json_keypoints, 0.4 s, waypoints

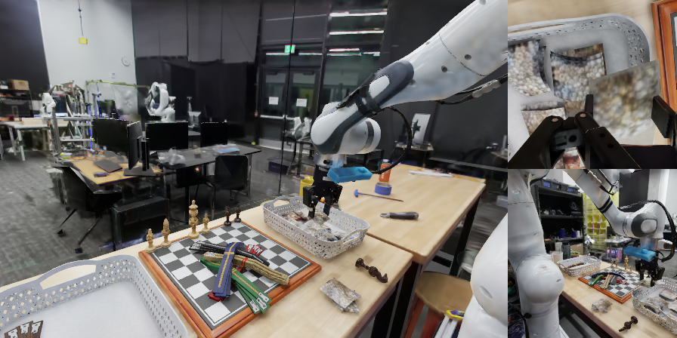R 433 -157 127, 2 1 -100, 27 96 1, 54. Camera 58 498 443, 70 -67 -24, -68 -73 6
{"arm": {"points": [430.5, -158.2, 246.6, 423.1, -193.0, 126.1, 443.3, -121.5, 127.1]}}

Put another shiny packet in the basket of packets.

{"arm": {"points": [505.0, -283.4, 213.3, 503.5, -300.5, 93.3, 507.0, -266.1, 93.3]}}
